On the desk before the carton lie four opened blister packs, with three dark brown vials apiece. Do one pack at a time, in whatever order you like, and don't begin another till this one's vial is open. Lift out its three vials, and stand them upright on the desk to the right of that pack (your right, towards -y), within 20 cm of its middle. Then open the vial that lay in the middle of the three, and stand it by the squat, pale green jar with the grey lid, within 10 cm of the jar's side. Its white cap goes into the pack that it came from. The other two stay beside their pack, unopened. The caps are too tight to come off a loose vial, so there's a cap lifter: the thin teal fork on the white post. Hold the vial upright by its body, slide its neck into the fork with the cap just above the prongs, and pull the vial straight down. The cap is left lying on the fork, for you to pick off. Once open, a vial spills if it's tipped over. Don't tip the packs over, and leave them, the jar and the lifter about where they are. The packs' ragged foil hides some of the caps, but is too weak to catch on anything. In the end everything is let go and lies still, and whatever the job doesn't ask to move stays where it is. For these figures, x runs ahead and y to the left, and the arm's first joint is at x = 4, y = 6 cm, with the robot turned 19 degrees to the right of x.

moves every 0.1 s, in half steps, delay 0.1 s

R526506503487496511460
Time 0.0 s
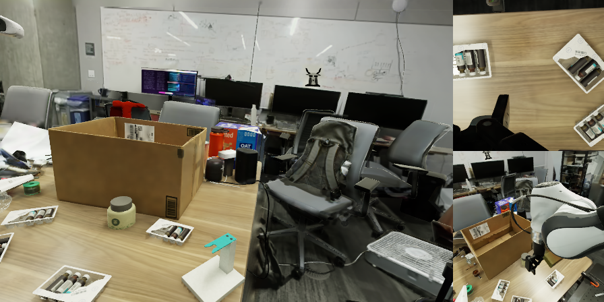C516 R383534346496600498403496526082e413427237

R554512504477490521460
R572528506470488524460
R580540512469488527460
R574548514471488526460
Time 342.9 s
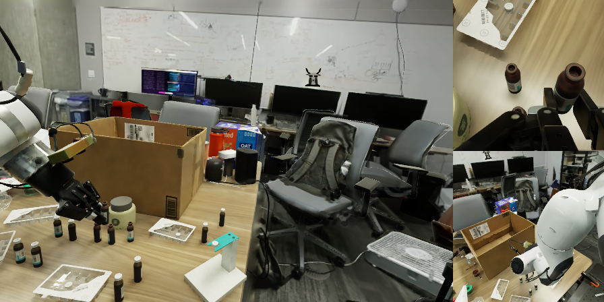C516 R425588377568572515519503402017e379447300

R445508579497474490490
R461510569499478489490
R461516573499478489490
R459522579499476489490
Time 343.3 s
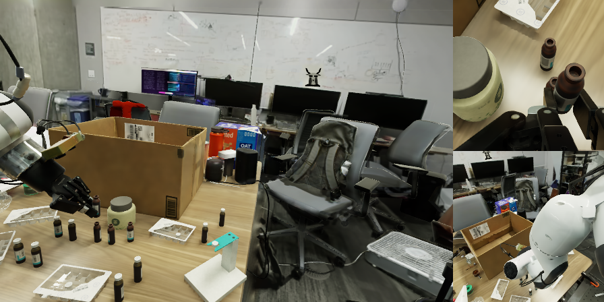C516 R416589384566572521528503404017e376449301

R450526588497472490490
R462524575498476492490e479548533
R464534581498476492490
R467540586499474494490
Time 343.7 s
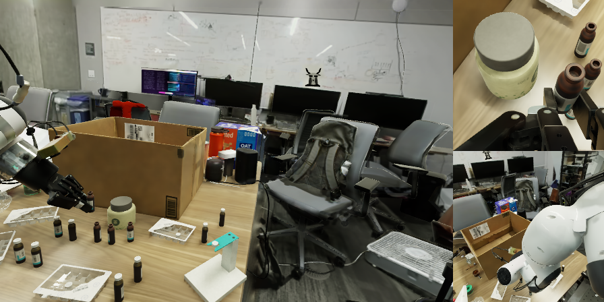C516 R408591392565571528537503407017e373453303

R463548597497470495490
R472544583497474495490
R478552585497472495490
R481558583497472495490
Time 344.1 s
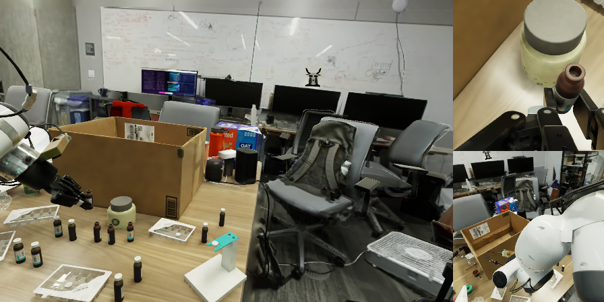C516 R402594401562570535546503411017e370459307

R484560584497472495490
R488560578497474495490
R492550564497478495490
R496550547497484495490
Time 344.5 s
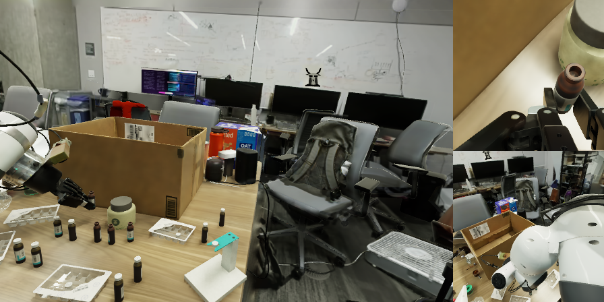C516 R399600409559570541555503416017e368466311

R501550533497488495490
R501544524498490496490
R502540521498492496490
R504538521498492496490
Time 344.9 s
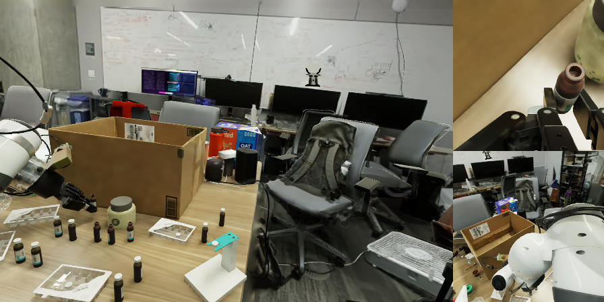C516 R398604412558570542558502418017e367470313

R503536519499494498490
R503536519499494498490
R504536518
R504536518
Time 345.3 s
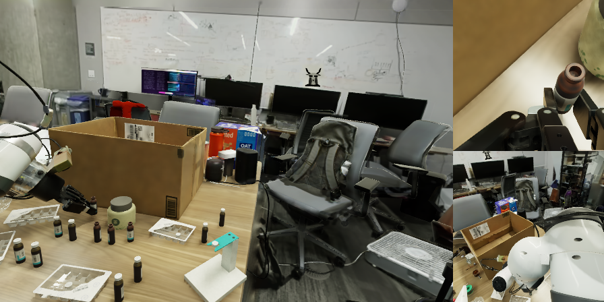C516 R398606412558569543559501419017e366472313

R504536516
R504536516e507530523
R504532516e509526522
R504528516
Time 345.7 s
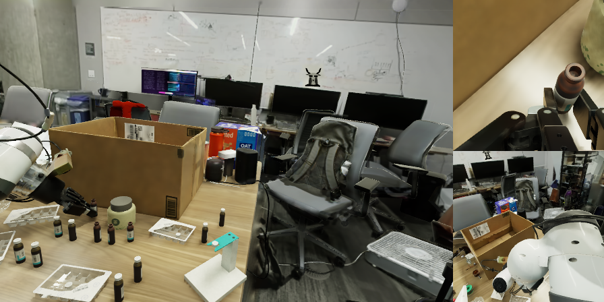C516 R398608412558569543559501419017e366474314

R506522517
R505520515
R505520515
R506518513
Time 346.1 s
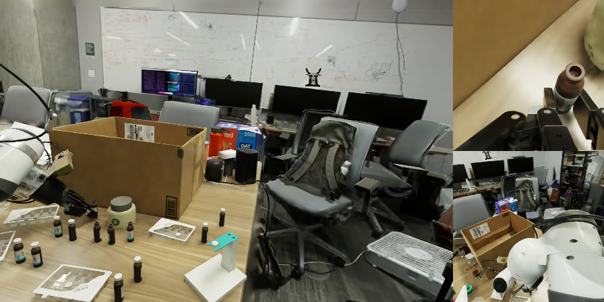C516 R398610413557570543559501420017e367475315

R504514509
R501508506
R500506500
R498506496
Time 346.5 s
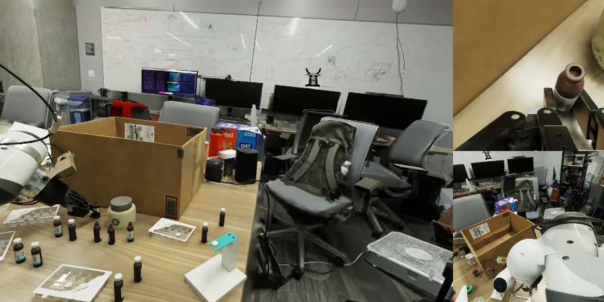C516 R399611415558569544560501420017e367476316

R500506496
R500506496
R500506496
R500504496498500501515
R499502498498500501515
R499500498498500501515
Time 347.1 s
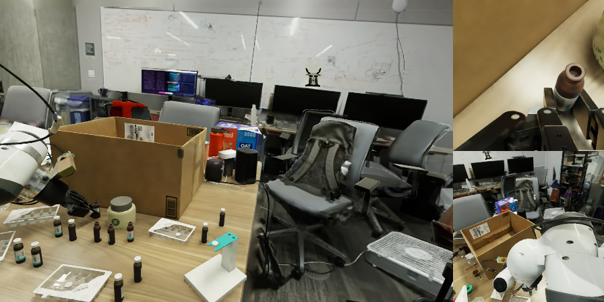C516 R398611415558569544560501420020e367477317

R501496502500500500509
R487474496
R470456486
R470430468502508504500
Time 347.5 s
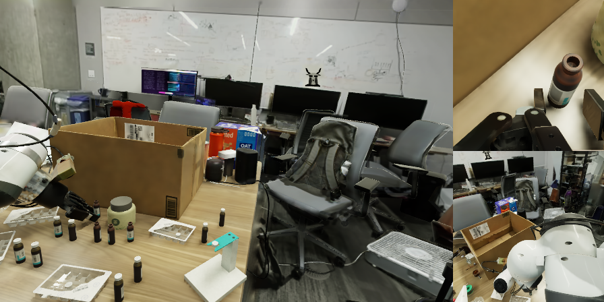C516 R398612414557569543560500420032e367476316

R473406451501514506500
R504380424500530509500
R529364402500542513500
R532390412497534513500
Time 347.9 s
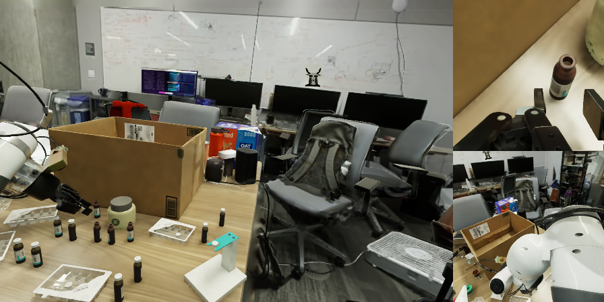C516 R395604411558570542556504417032e368469313

R549394402496536515500
R564398392496542515500
R584398382497548517500
R564418401496536515500
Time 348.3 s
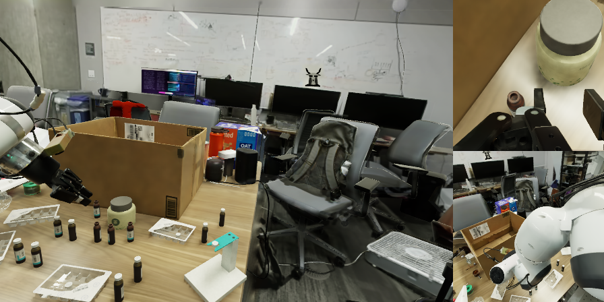C516 R402591403560573533540508409032e375455308

R567420397497536517500
R566432400497536517494
R571438402497538517494
R572442403496536518495
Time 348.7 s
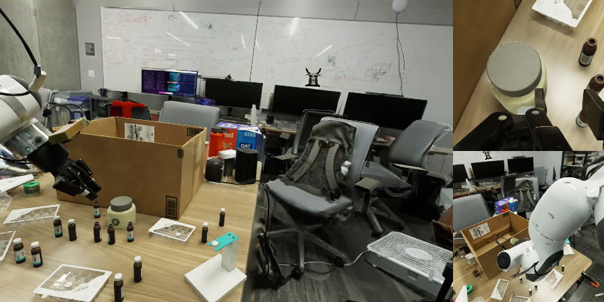C516 R413581394560576524524511404028e384444302

R547456420496526513500
R548462422496526515500
R555464421496528515500e584448453
R566464418496532515500
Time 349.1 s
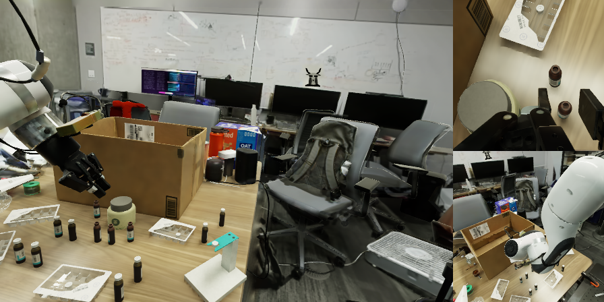C516 R422575386559579517511513401026e393438298

R550468430496526513500
R553468431496524515500
R556470429496526515500
R569472423497528517500
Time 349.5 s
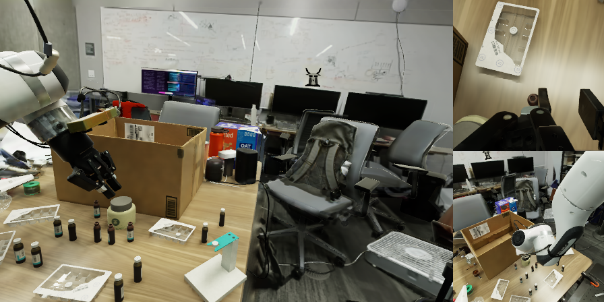C516 R432572380558581510498513401026e401434295

R549478433496522515500
R552482434497524517500
R554484433497524517500
R565484429497528517500
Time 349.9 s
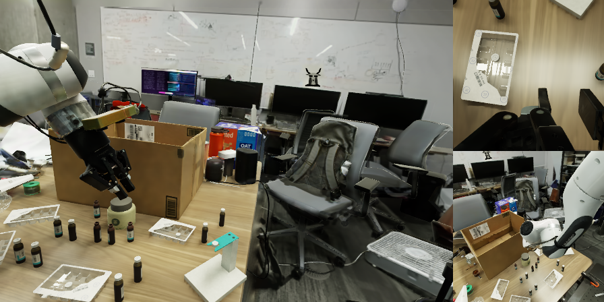C516 R442569375555584504485514402026e409431291

R547488438496522515500
R548490440497524517500
R550494439496524518500
R563496437496528520500
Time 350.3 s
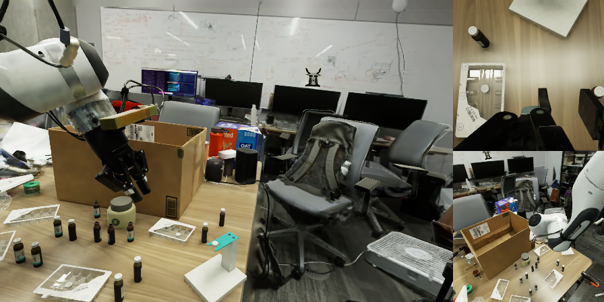C516 R453568370552586499473515405026e415429289

R544498445496522518500
R546502448496522520500
R546508450497522521500
R559512448498526523500
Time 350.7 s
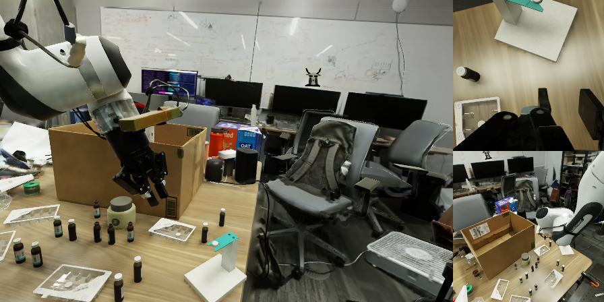C516 R464567365548587493460514410026e419428287

R542510459497518521500
R548516467499520521500
R553520471499524521500
R563524475501526520500
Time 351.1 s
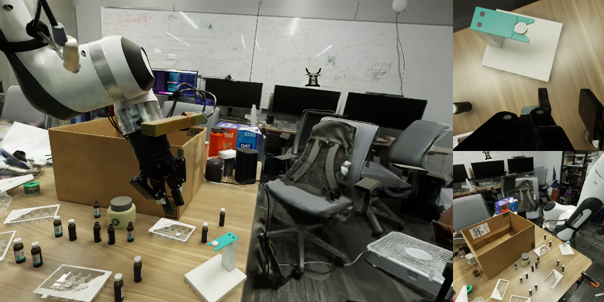C516 R473568360540591487447511416026e421429288

R578532481500530518500
R577536488499528516500
R569538495499526516500e505532569
R547530499499516512500e509526554
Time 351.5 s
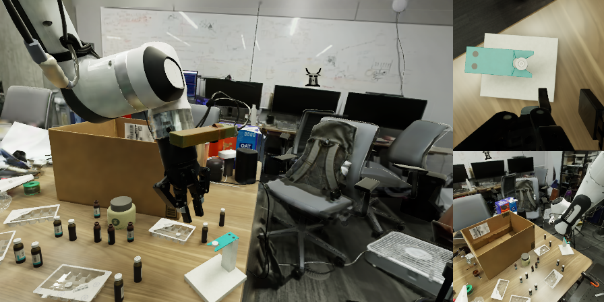C516 R485571357530594482433507426026e422431294

R533530504499514512500
R523526506501512511500
R518524509501512511500
R517520507501510511500
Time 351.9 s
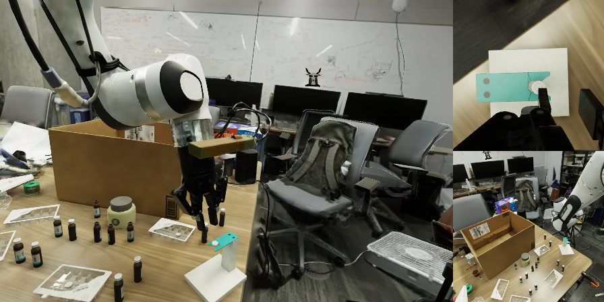C516 R492575357525595480426505433026e423435302

R512518505501508511500
R508514503501506511500
R505512502501506511500
R505510502501506511500
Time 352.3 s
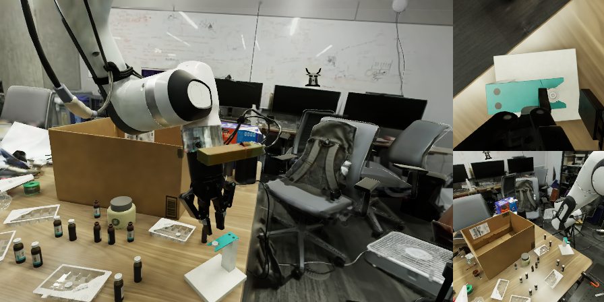C516 R495578358523595479422505438026e424438306

R505510502499506512500
R500506500498504510500
R496502500498502510500
R488500499500500509500
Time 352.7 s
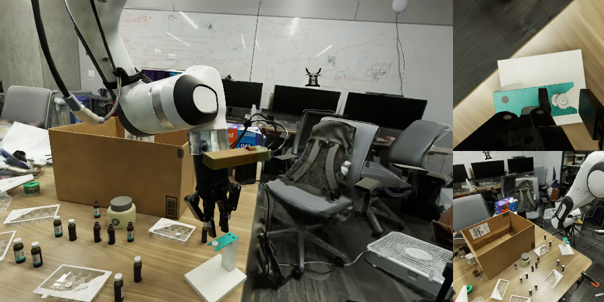C516 R498580358521595478420504441026e425440308

R486498498500498509500
R486498498500498509500
R487496497500498509500
R487496497499498507500
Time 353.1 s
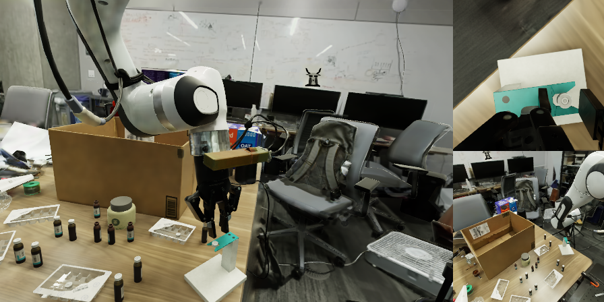C516 R497580358520596478419503441026e425440309

R492496497
R495496498
R496496497
R497496499
